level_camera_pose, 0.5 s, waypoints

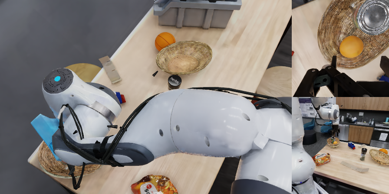R -193 861 347, -1 100 0, -64 0 77, 79. Camera 997, 0 87 50, 100 0 0
R452715337499600500436500577079

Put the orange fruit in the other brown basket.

R452736336500600500436500577078
